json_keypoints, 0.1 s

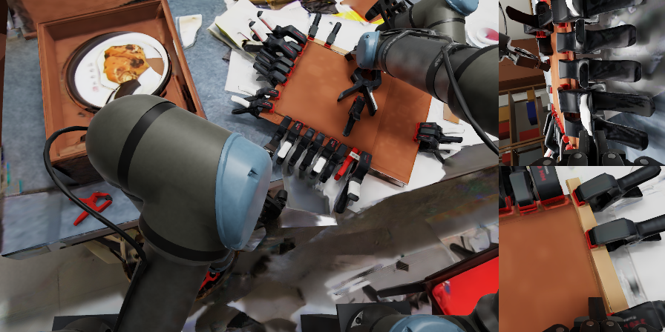R 733 -348 63, 31 44 -84, 75 -66 -7, 0. L 449 -106 59, 83 -48 -29, -18 26 -95, 9. Camera 82 -17 768, 41 -3 -91, -4 -100 2
{"right": {"points": [695.3, -401.6, 164.0, 725.4, -341.8, 63.9, 740.3, -355.0, 62.5]}, "left": {"points": [350.1, -47.7, 93.9, 446.5, -102.0, 45.2, 451.8, -109.4, 72.6]}}

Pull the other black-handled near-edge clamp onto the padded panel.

{"right": {"points": [694.8, -401.8, 160.7, 724.2, -342.4, 60.2, 739.1, -355.7, 58.7]}, "left": {"points": [346.8, -45.1, 93.8, 444.0, -100.5, 49.2, 447.7, -105.7, 68.3]}}
